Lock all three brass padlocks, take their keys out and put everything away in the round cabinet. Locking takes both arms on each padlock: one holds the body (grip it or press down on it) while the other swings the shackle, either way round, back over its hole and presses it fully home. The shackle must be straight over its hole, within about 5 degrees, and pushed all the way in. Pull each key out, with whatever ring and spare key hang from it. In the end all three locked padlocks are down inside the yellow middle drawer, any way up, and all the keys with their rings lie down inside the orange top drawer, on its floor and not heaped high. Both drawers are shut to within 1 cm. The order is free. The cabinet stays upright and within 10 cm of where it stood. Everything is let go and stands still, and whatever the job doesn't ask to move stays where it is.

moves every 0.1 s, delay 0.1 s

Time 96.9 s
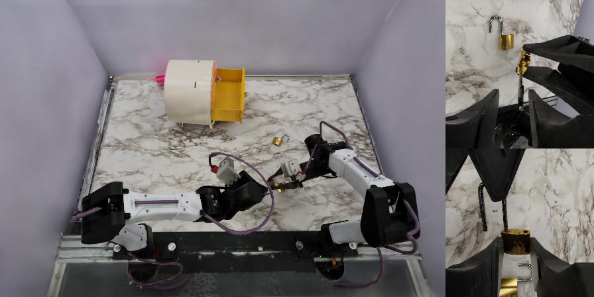C560 R539713339410539481470475592031 L532708332548559565559423525031

L504494500499501498472
L502497500499501499489
L501498500
hold
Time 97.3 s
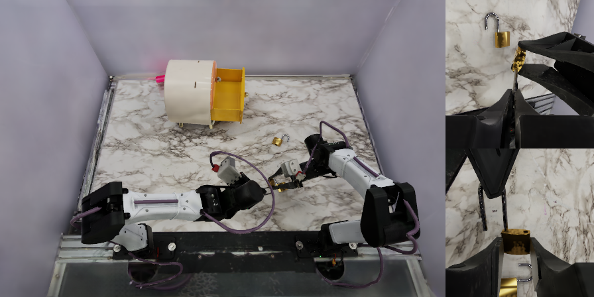C560 R539713339410539481470476592031 L533707332549558565559423525004

L501498500
L501498500
L501498500
L501498500504503502497
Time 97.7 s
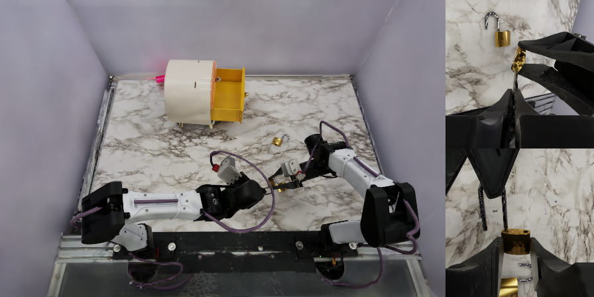C560 R539713339410539481470476592031 L533707332549559564559423525004

L501498499508507504497
L501498499517516509497
L500498498525523513497
L499498498534531517497
